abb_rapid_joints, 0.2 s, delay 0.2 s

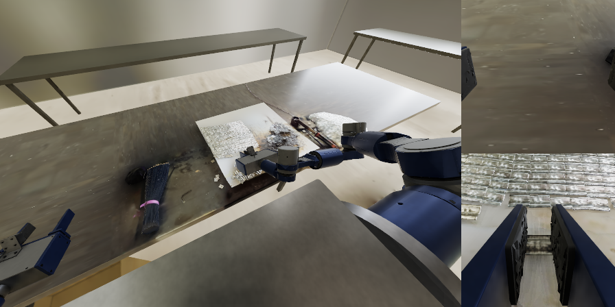R joints -50 50 16 -131 -6 89 79, 503 -281 45, 83 -1 -56, -2 -100 0, 15. L joints -71 -12 166 -153 76 83 -104, 450 398 135, 93 0 -36, -1 -100 -1, 86. Torso joints 557. Base. Head -25 50. Camera 114 -28 594, 58 -28 -76, -42 -91 0
T_ROB_R: MoveAbsJ [-50.1,49.9,15.6,-131.0,-5.8,89.3,78.9], vmax, fine, tool0;
T_ROB_R: g_MoveTo 14.6;
T_ROB_L: MoveAbsJ [-70.6,-12.1,165.6,-152.6,75.8,83.0,-103.6], vmax, fine, tool0;
T_ROB_L: g_MoveTo 86.0;
Set_torso [556.9];
Set_base [0.0,0.0,0.0];
Set_head [-24.9,49.9];

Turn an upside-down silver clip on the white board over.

T_ROB_R: MoveAbsJ [-47.0,49.9,14.4,-131.3,-2.4,91.1,73.1], vmax, fine, tool0;
T_ROB_R: g_MoveTo 9.5;
Set_head [-24.9,49.7];
